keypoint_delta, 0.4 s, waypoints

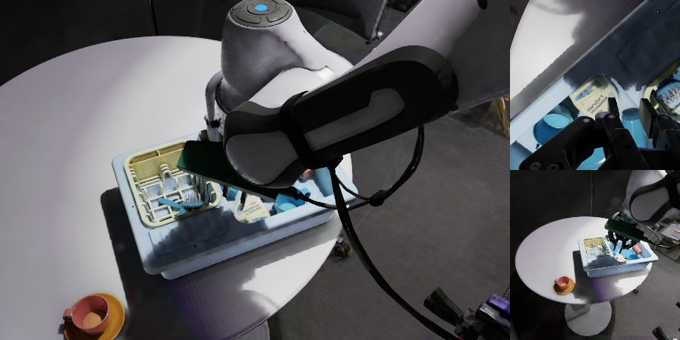R -31 622 488, -11 99 6, -94 -12 32, 23. Camera 772, 0 76 65, 100 0 0

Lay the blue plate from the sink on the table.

R563496553500500497491498498
